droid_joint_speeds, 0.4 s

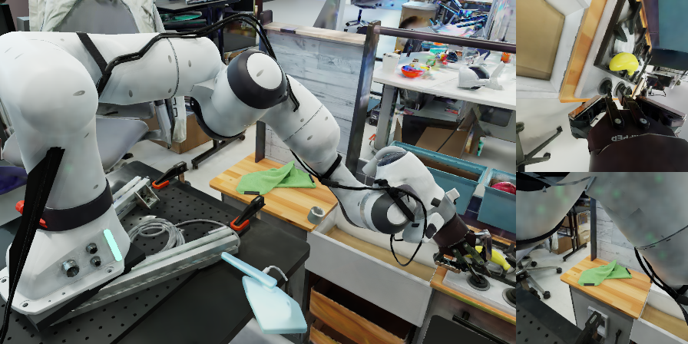R joints -12 96 -45 -64 28 176 124, 589 -579 50, 19 -67 -72, 41 -61 68, 18. Camera -227 -594 722, 66 54 -53, 63 -77 0

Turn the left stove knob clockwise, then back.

[0.01, 0.01, -0.01, 0.00, -0.02, -0.01, 0.04, 0.79]
